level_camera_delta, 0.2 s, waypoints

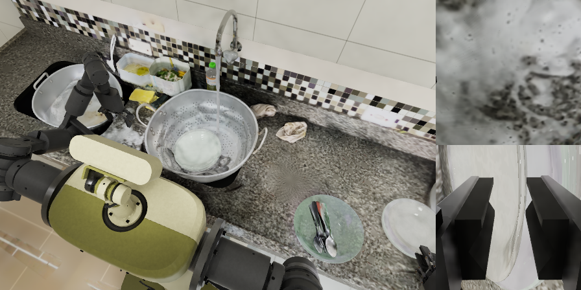R 684 1006 197, 26 53 81, -17 85 -50, 17. L -417 1006 734, 0 100 -2, 94 -1 -35, 78. Camera 1088, 0 85 53, 100 0 0

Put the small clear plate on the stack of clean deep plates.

R500501502484499504506 L500500500500500500500
